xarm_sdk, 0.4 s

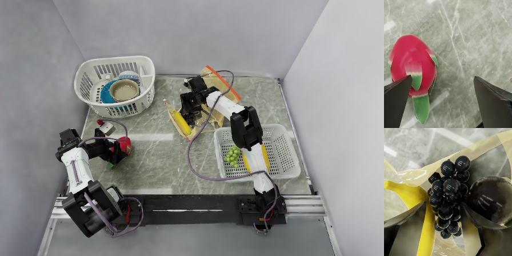R 469 19 55, 36 47 -81, 43 -85 -31, 47. L 215 313 136, 59 -57 -58, -59 -79 18, 87. Camera -174 12 962, 51 -2 -86, -1 -100 1
right.set_servo_cartesian([469.2, 18.5, 54.5, -159.2, -30.5, 15.9])
right.set_gripper_position(459)
left.set_servo_cartesian([214.7, 313.1, 135.5, 163.0, -53.0, -23.2])
left.set_gripper_position(848)

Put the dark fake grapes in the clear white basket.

right.set_servo_cartesian([475.3, 24.0, 45.5, -159.7, -30.9, 15.9])
right.set_gripper_position(456)
left.set_servo_cartesian([226.8, 269.2, 158.3, 169.2, -44.5, -11.7])
left.set_gripper_position(850)
